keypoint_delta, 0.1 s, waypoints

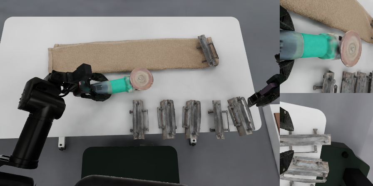R 494 761 204, -24 92 -30, -95 -29 -14, 44. L -98 836 292, 70 69 16, 22 0 -98, 59. Camera 858, 4 95 31, 100 -4 0

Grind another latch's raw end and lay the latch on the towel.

R500501498509500500501499494 L501500500490501538508501459
